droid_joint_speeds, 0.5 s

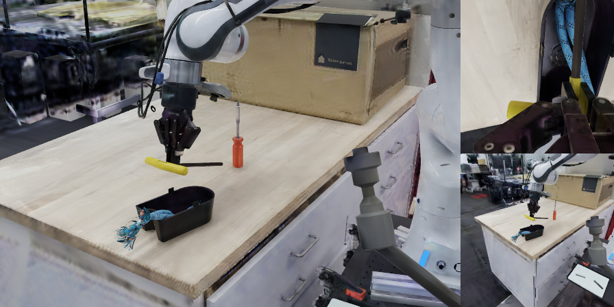R joints 32 8 -16 -119 23 127 -72, 541 219 146, -3 27 -96, -95 28 10, 10. Camera -87 1115 620, 44 -81 -39, -88 -48 0

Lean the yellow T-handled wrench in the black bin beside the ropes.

[-0.01, 0.21, 0.06, 0.23, 0.28, -0.03, -0.07, 1.00]
